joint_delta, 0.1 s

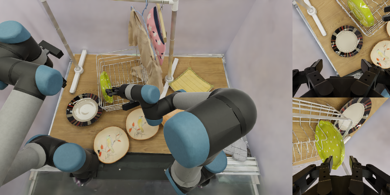R joints -151 -80 137 -199 -64 196, 340 162 210, 40 73 -55, -56 67 49, 38. L joints -197 -123 114 -84 -86 14, 300 376 357, 8 5 -100, -50 -86 -9, 85. Camera -118 -35 981, 47 2 -88, 1 -100 -1

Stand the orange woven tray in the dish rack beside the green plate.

R499491502509502499501
